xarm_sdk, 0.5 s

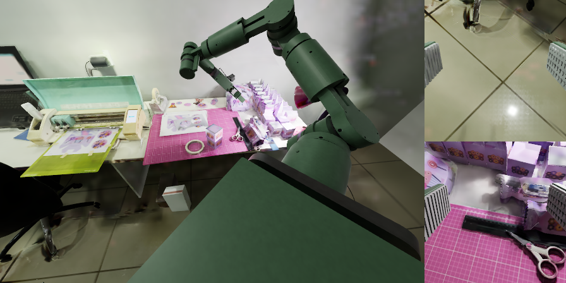R 456 -679 208, -28 -66 -70, -90 44 -5, 80. L 605 435 -214, 72 2 -69, 0 -100 -3, 85. Base. Head -49 46. Camera 92 -42 581, 47 -54 -70, -76 -65 -1
right.set_servo_cartesian([456.1, -678.8, 208.4, -175.9, -45.4, -118.8])
right.set_gripper_position(802)
left.set_servo_cartesian([604.7, 435.2, -213.8, -177.7, -46.0, -1.4])
left.set_gripper_position(850)
base.move(0.0, 0.0, 0.0)
head.move(-48.9, 45.7)

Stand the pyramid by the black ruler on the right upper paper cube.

right.set_servo_cartesian([347.8, -853.8, 203.0, -178.6, -32.2, -132.0])
right.set_gripper_position(818)
left.set_servo_cartesian([604.7, 435.1, -213.8, -177.7, -46.0, -1.4])
base.move(0.0, 0.0, -0.1)
head.move(-48.8, 45.7)
